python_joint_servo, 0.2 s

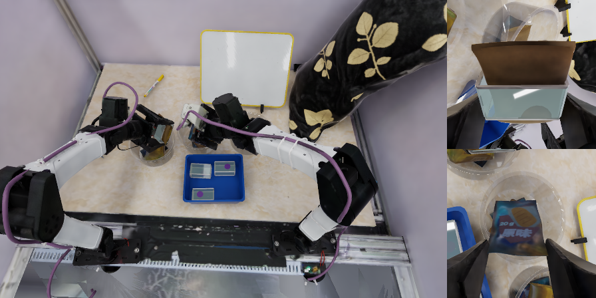R joints 40 91 63 -8 -13 -36, 336 -3 166, 45 69 -57, 89 -30 35, 63. L joints -12 87 53 -13 22 -72, 356 128 136, 54 -51 -67, 53 -41 74, 74. Camera -123 -47 864, 49 -2 -87, -5 -100 0
right.servo_j([0.693, 1.582, 1.105, -0.137, -0.234, -0.627])
right.gripper.move(0.063)
left.servo_j([-0.215, 1.510, 0.921, -0.219, 0.388, -1.251])
left.gripper.move(0.074)

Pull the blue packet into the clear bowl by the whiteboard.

right.servo_j([0.592, 1.717, 1.217, -0.169, -0.430, -0.543])
right.gripper.move(0.061)
left.servo_j([-0.246, 1.513, 0.879, -0.075, 0.326, -1.027])
left.gripper.move(0.034)
